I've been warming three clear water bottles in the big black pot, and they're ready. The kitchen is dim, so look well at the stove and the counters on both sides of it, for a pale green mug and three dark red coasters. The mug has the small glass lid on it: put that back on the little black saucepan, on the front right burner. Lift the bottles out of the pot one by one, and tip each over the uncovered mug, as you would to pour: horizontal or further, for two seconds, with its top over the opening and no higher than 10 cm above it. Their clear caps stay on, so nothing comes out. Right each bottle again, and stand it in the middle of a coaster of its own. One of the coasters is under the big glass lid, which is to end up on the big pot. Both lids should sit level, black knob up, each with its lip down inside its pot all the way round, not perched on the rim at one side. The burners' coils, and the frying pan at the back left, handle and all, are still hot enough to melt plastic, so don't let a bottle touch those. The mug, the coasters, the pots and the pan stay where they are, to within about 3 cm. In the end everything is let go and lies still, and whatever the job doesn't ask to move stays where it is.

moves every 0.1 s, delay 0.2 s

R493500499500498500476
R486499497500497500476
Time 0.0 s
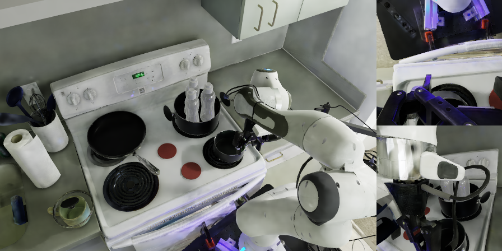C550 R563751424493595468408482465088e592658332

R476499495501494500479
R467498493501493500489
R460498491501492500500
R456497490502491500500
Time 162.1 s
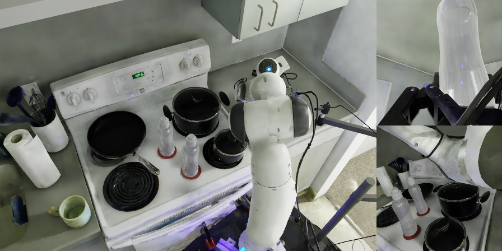C550 R602744528528571564408502538067e557657387

R516477470504512498490
R512480470504511498490
R509482471504510498490
R506488477504509498490
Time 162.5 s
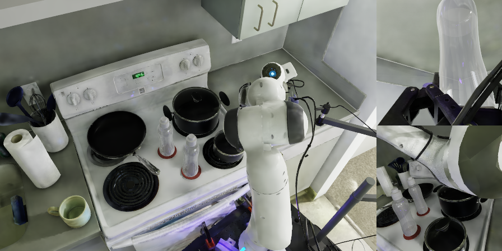C550 R608744517534573560412501548067e553656381

R505492484505507497490
R503489494505505497490
R501490503506503496490
R500488510507501496490
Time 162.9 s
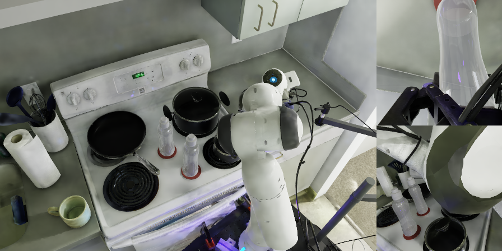C550 R611750506537576554417501556067e548656377

R499488514508500495490
R499488516508500495490
R500487518508500495490
R500483518509499495490
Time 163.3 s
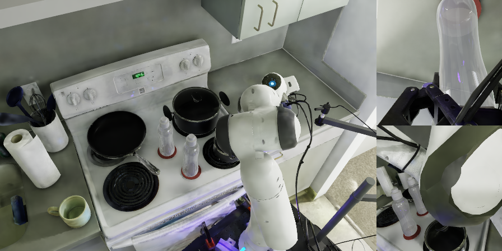C550 R611753504537577552418501557067e547657377

R500482519509499495490
R500483519509499495490
R499485519508499495490
R499484519508499496490
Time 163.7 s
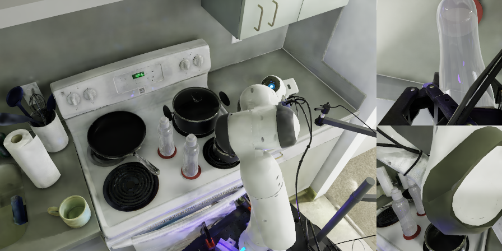C550 R611756504538576553418501557067e547657379

R499482518508499496490
R499482517507499496490
R498482517507499496490
R498482517507499496490
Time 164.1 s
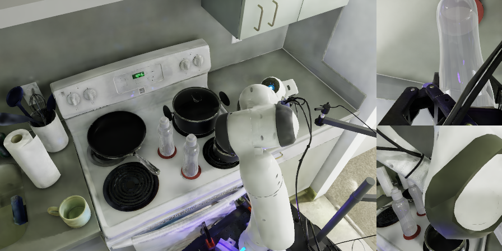C550 R611757504538575553418501557067e547657380

R498482517507499496490
R499483515506499496490
R500485512504499497490
R501488508503500498490
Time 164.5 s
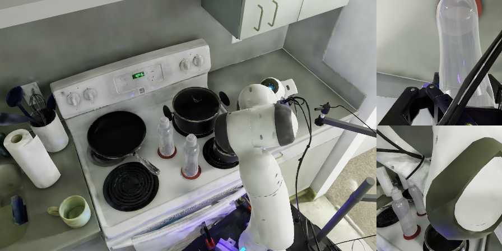C550 R611755506539573556418500557067e547658381

R501493505
R501497502
hold
hold
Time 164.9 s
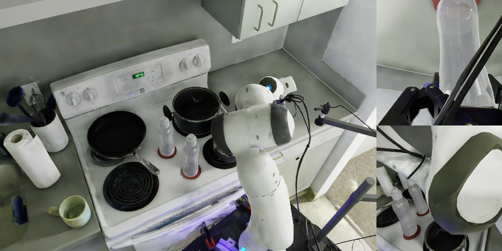C550 R611752508541570558418500557067e545658381

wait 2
R499504500
R500507500
R500510500
R500511500
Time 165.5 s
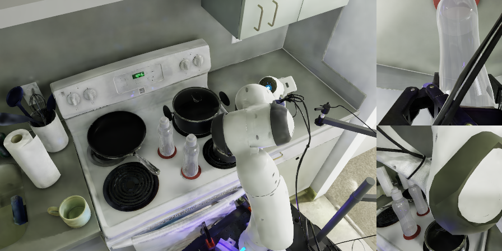C550 R611752508541570558418500557067e545659382

R500509500
R500509499
R500508499
R499508499
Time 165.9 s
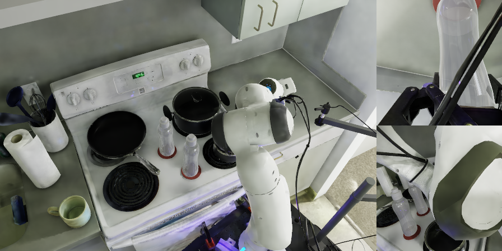C550 R611754509541570558418500557067e545659383

R499508499
R499506498
R499504498
R500503498
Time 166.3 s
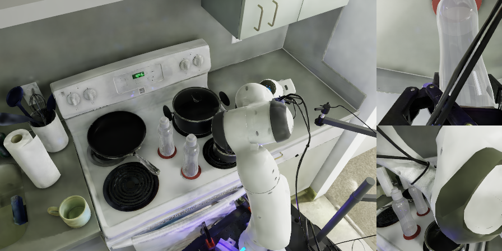C550 R611756509541570558418500557067e545659384

R500503498
R500503498500499500521
R499503498500499500521
R499503498499499500521
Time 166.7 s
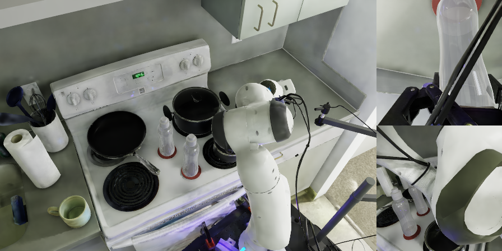C550 R611756509541570558418500557067e546659385

R499503497499500501515
R499504497499500501506
R499504497
R499503498
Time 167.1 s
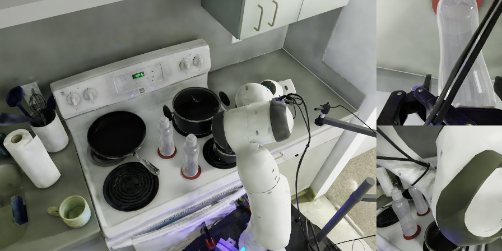C550 R612756509541570559418500557088e546659385

R499502499
hold
hold
hold
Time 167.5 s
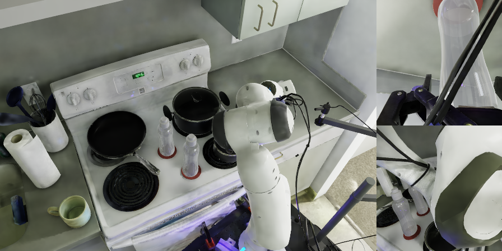C550 R612757509541570558418500557088e546659385

hold
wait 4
R497494495
R494489491
R489480483
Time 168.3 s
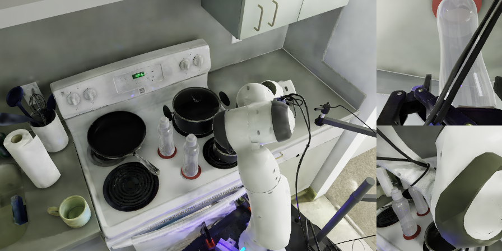C550 R611757509540571558418500557088e546659383

R486474476
R485471474
R485469474
R488469476
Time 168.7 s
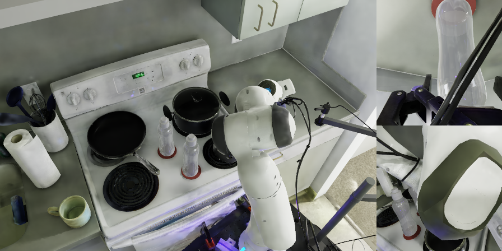C550 R608753505539571559417499556088e545658377

R490468477501502498500
R492469479501502497500
R493470481502502497500
R495472483502502498500
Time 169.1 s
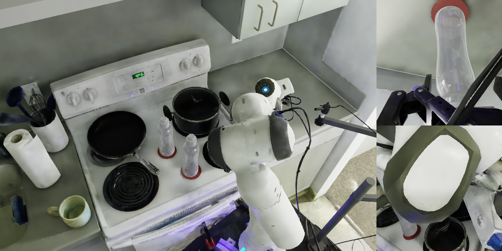C550 R603747499538572558417499555088e541657367

R496474485502502498500
R498478489502502499500
R500481493502502499500
R501484495502502499500
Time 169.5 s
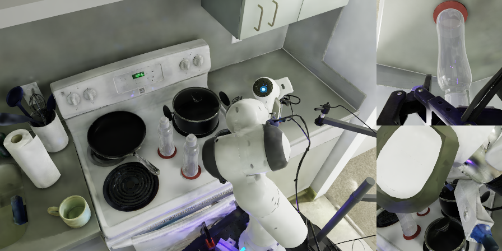C550 R601743495539572557417500555088e538658361

R501485497
R501486497
R501486498503502499500
R500487498
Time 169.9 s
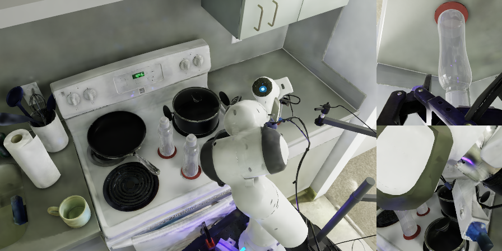C550 R601742494539572557417501556088e536658359

R500491498
R500495498
hold
hold
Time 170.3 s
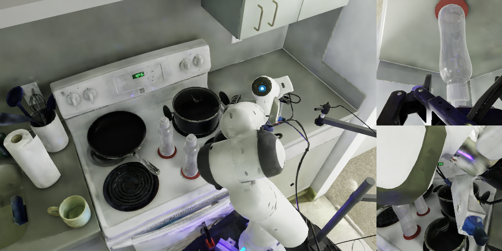C550 R601739494541570558418500557088e534659357

R501502501
R500502502
R500501502
R500501502
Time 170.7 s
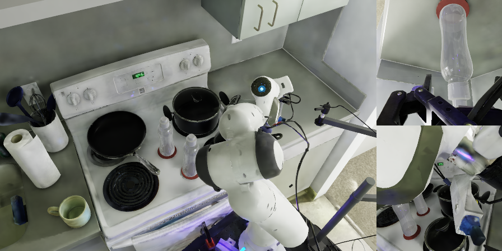C550 R601739493541570558418501557088e534660356

R500501502
R500501502
R500501502
R500501502
R500500502
R500499502
R500498502
R500498502
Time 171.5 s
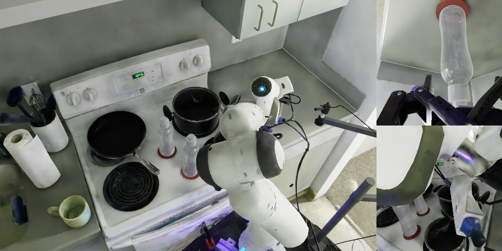C550 R601739493541571558418500557088e534660357

R500498502
R500498502
R500498502
hold
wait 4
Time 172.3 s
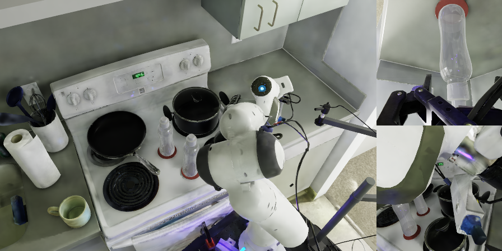C550 R601739493541571558418500557088e534660357

hold
hold
hold
hold
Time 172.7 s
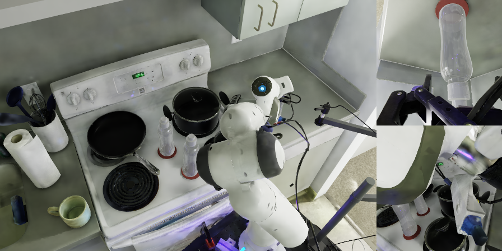C550 R601739493541570558418500557088e534659357

done
